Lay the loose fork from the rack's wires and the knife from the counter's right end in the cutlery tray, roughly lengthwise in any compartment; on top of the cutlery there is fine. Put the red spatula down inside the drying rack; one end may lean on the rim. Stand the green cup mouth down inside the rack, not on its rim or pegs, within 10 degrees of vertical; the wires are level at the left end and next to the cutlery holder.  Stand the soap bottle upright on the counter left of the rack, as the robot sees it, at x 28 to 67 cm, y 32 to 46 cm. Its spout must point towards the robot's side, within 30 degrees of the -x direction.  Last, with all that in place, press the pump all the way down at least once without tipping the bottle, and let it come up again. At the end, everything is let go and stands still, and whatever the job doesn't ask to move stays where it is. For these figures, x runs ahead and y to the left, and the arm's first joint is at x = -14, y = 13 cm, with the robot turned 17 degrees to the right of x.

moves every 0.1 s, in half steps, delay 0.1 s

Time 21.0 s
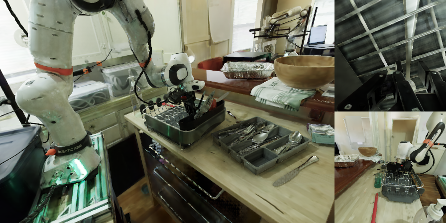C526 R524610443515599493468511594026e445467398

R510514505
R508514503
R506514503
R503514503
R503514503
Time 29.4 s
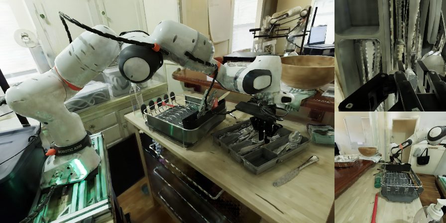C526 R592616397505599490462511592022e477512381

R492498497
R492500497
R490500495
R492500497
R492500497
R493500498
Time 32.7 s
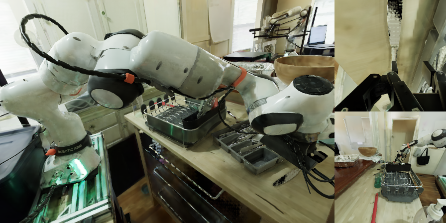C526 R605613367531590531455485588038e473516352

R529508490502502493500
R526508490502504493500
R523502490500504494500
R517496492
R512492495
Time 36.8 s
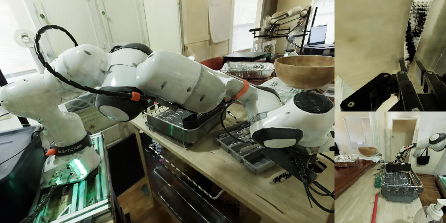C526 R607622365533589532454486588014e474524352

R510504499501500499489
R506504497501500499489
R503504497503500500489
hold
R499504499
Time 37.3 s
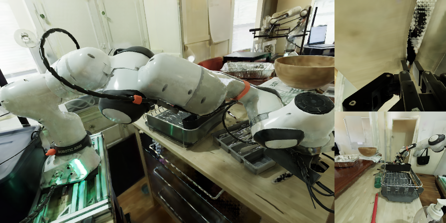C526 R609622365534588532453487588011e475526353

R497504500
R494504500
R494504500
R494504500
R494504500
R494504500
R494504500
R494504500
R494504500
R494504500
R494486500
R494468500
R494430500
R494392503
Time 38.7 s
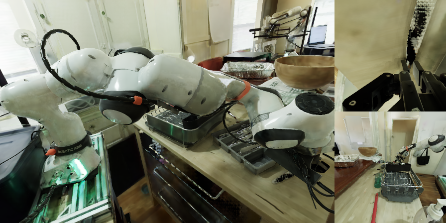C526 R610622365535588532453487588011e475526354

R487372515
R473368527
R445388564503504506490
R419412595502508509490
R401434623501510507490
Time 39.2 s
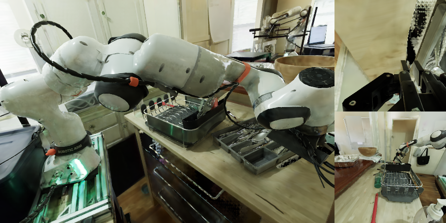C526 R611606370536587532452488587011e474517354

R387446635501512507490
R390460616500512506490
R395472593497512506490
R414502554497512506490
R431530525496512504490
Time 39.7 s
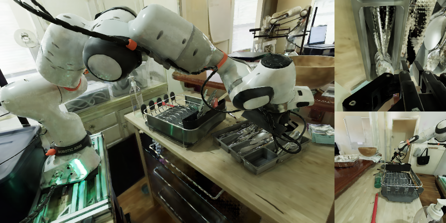C526 R600601394535587533454485588011e470501358

R450544502497510503490
R465546491496510501490
R478524490497508500490
R486502494499508499490
R490492498499506499490
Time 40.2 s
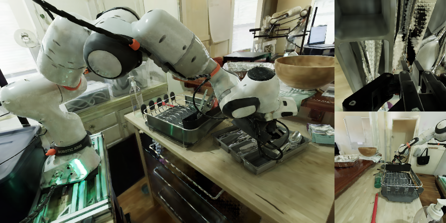C526 R594611396534589532456485589011e470501359

R490492498499506499490
R490498498499506499490
R490502498499506499490
R490500498499506499514
R489496497500506500511
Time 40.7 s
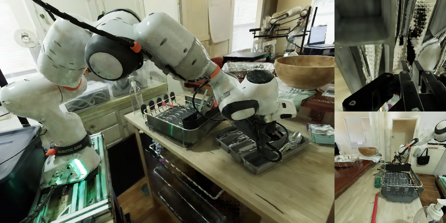C526 R594613396535588531456485589011e471502359

R492490497499506499512
R492486497
R493484493499506499500
R492486494
R492486494
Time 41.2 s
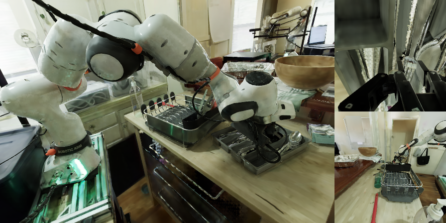C526 R594614397535588532456485589023e471502360

R489486494
R489488494
R490490495
R492494497
R496498498
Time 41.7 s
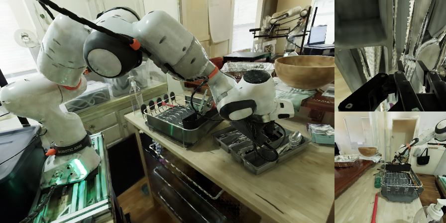C526 R593612396536588530459486590022e470500360

R497502503
R498504504
R500504506
R501504504
R501502504
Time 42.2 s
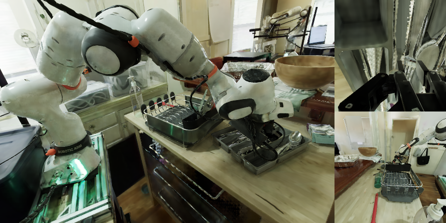C526 R592612396536589530459486590022e470499360

R503502503
R503502503
R503502503
R503502503
R503502503
R503502503
R503502503
R503502503
R503502503
R503500503
R504500502
R504498502
R504498502
R504498499
R504500499
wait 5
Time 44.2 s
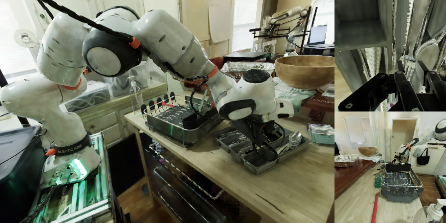C526 R593612396536588530459486590022e470499360

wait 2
R497466500
R497432500
R494392508500502503500
R487362512497504506500
R472356544495510507500
R460360575492516510500
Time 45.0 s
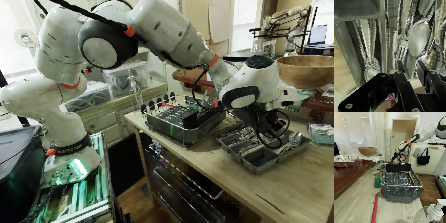C526 R596599399537588531458485590022e468494362

R438384610491522511500
R424406631490524512500
R413428633488528514522
R409442626485532513522
R404454617485534513520
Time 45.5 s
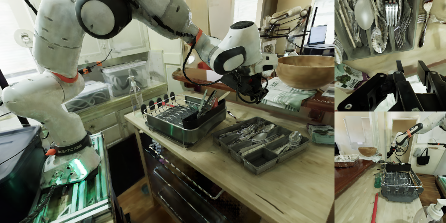C526 R589578426534590528467484593029e461481376

R403460613484536512511
R398466611485538513500
R397470610485538513500
R394476607487540512500
R396480605487540512500
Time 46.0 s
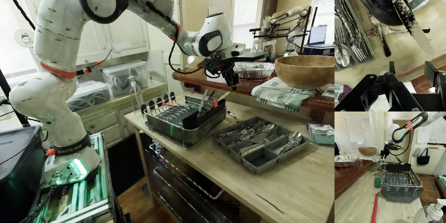C526 R573572456529594518485487598045e454474394

R394484604487540512500
R396488603488540511500
R397490604488540511500
R399494603490542509500
R397500601490542509500
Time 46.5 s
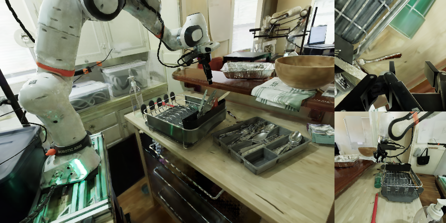C526 R550570483521597508505490599045e447472406

R397506601491542508500
R399516600492540510500
R399526600494540508500
R398536598494540508500
R393542597495540510500
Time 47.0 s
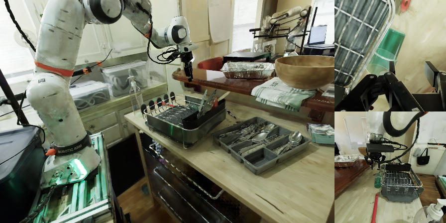C526 R526572506513599502526494596045e442473417

R391552594495538510500
R388560591498536510500
R390574584498536510500
R392586577500536508500
R402606565500534508500
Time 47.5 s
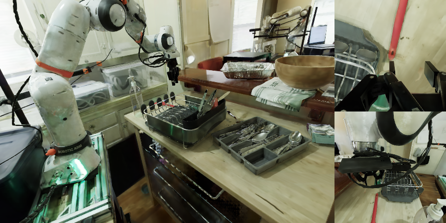C526 R501582526505600500543498590045e440479427

R412624558500532506500
R443636544503528503500
R466642531504526502500
R494618517504520499500
R508592509503516497500
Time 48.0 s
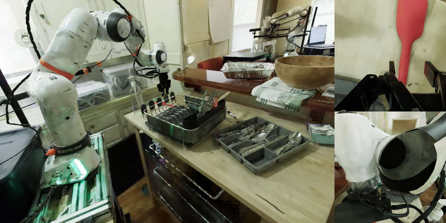C526 R483605535498600499555502584045e439488437

R515556505502512496500
R517530506503510494500
R515512508503510494500
R511504506503510494500
R511502503502510493500
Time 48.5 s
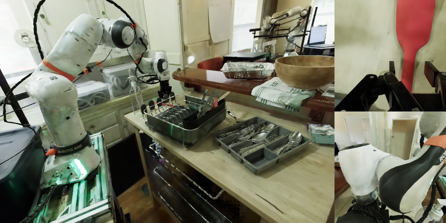C526 R483615535497600499557502582045e441494439

R511504503500508494500
R510504502500508494500
R510504502500508494500
R510504502502506496500
R506504500
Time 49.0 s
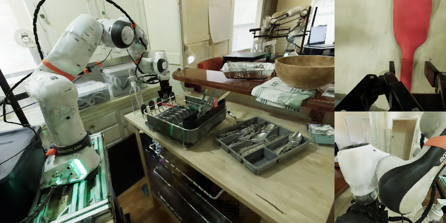C526 R484615536499600499559501581045e441494440

R503502500
hold
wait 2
R500512500
R501524501503500497500
R503532503
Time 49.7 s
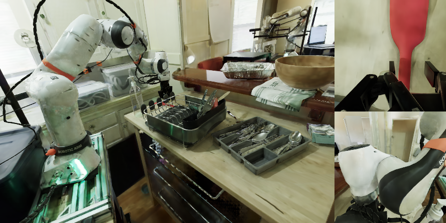C526 R485616536500600500560500580045e440494440

R501536499
R500530497
R500522497
R500516497
R501512499
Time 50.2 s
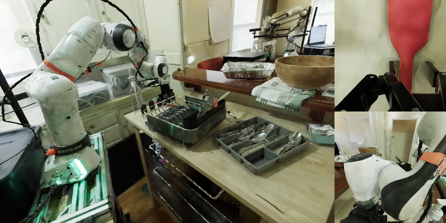C526 R485622536500600501560499580045e441497442

R499512496497500500500
R499514493
R499510493
R499510493
R499510493497500500460
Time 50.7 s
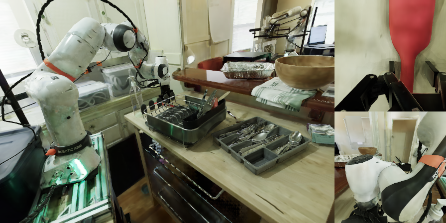C526 R485623536500600501560499580045e441498442

R499510493497500500460
R499510493497498500460
R499514493497498500467
R499514493497498500476
R499514493497498500477
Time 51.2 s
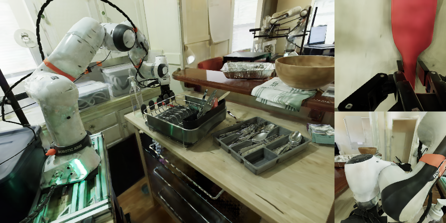C526 R485622536500600501560499580023e441497442

R499514493497498500477
R499514493
R499514493
R499514493
R499514493
R499514493
R499514493
R499514493
R499514493
R499514493
R499514493
R499514493
R499514493
R497498494497488500490
R496482496497476500490
R496440496496476501490
R496396496497480503490
R501344489497474503490
R502304482497468503490
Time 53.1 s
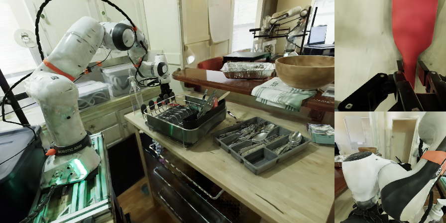C526 R485618537501600500554499584023e440495441

R511294452498452504490
R521302425498440504490
R527332384498426507490
R527360351495418507490
R518390327495410507490
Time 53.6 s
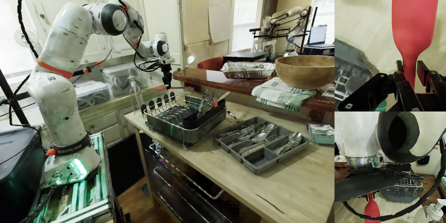C526 R493587530503600501526499597023e438480430

R506408313497406506490
R487426304497404506490
R474438299498404504490
R457452298501408501490
R447462302501412499490
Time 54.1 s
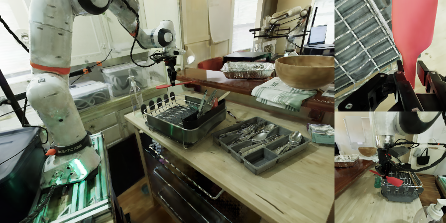C526 R499575499499600499470501595023e432464411

R435476318503426497490
R429486338503438494490
R434508376503452494490
R444526405503464494490
R460568439503476494490
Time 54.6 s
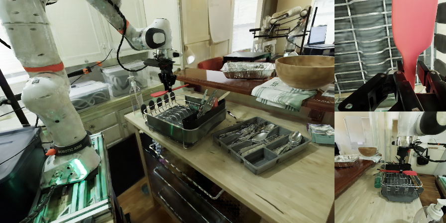C526 R491575471498600498436500577023e418455398

R476604462504484496490
R487630480503488497490
R498642489501490499490
R504620496501492499490
R507594502
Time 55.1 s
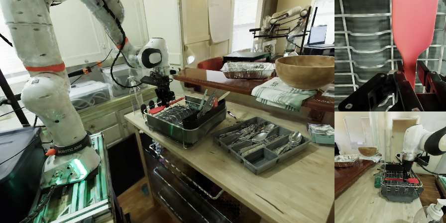C526 R486596464499600499431500572023e422456399

R508550506
R508514509
R509490510500498494490
R511480512502498493490
R511486512502498493490
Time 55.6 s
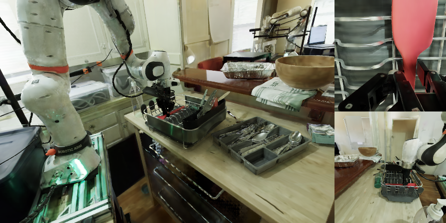C526 R486608463497600499430498572023e431460402

R509492510500496494490
R507500507
R505506506
R505506506500498497514
R505504506501498499513
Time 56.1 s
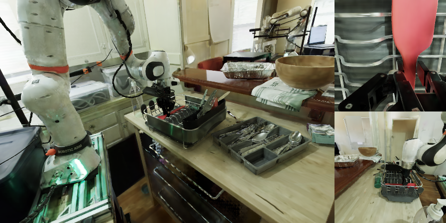C526 R487608464499600499430500571023e432461403

R505500506501500499513
R505496506501498499506
R505496506
R505496506
R504496504
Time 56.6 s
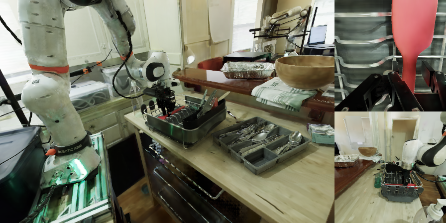C526 R487609464499600500430500571036e432461403

R503496503
hold
hold
hold
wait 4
R499470501
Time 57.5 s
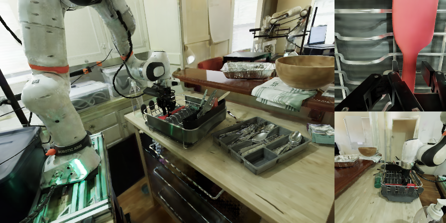C526 R488608464500600500429500571036e432461403

R499440501
R507418505
R513402502
R542404519496504504500
R566410534494504505500
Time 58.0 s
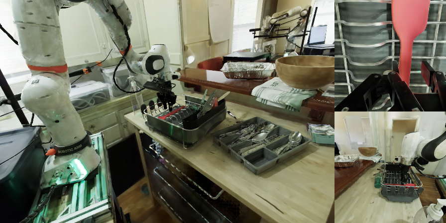C526 R490599467501600501428500570036e428459401

R596426556494504508464
R617440572494504511464
R633458581492502515467
R644472588491502514476
R645488585491502514486
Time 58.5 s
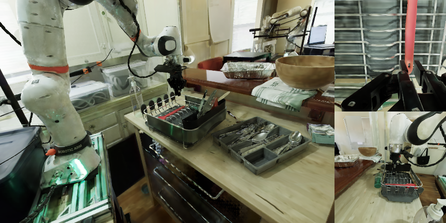C526 R508582478500600498429501571009e433462404

R639498585491502514500
R614516572491502511500
R595530560492500510500
R565558541493500507500
R543578523494500505500
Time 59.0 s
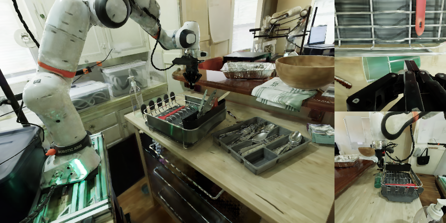C526 R529581491496600496430500571000e450477413

R524580511494500505500
R514572504494500503500
R511550501
R511532501
R510518499
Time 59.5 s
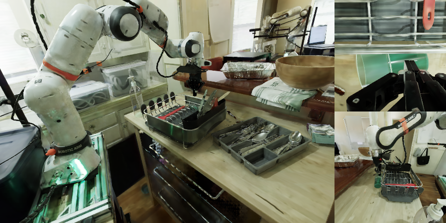C526 R532594494493600494430499571000e456487418

R510510499
R510506499
R509506498
R509508498
R509508498
R507508499
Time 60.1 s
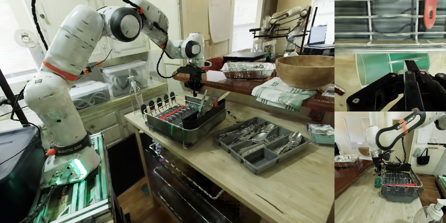C526 R533594494493600494430500571000e456487418

R506506500
R503504500
hold
hold
hold
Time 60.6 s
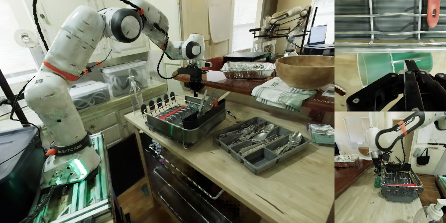C526 R533595494494600493430501571000e456489419

hold
R496520501
R493542501501498501500
R493558501
R493566498
R493562495
R495554494
R495534494
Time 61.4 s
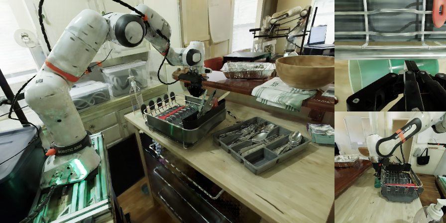C526 R533604494493600494430499571000e458492420

R495534494
R493534493
R493534493
R503532506500496500500
R513530518500494500500
R523530531500492500500
R529530538501490499500
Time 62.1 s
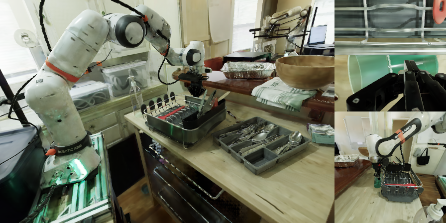C526 R534604496495600495429500570000e458493421

R531530540500490500500
R531532537500490500500
R532532536499490501500
R531532534499490501500
R531532534499490501500
